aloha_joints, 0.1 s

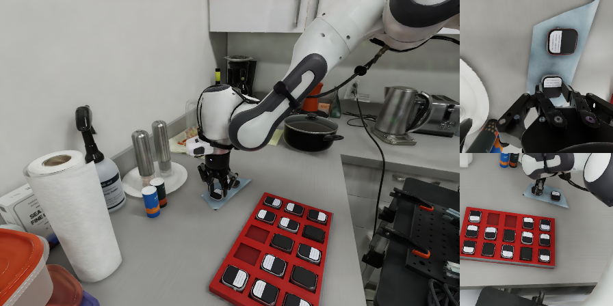R joints -1 55 23 -90 -32 139 -65, 649 224 20, 1 -1 -100, -97 -23 -1, 41. Camera 248 645 483, 56 -67 -48, -76 -65 2
[-0.023, 0.953, 0.409, -1.572, -0.557, 2.430, -1.140, 0.47]

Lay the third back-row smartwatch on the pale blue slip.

[-0.034, 0.967, 0.424, -1.553, -0.551, 2.412, -1.158, 0.01]
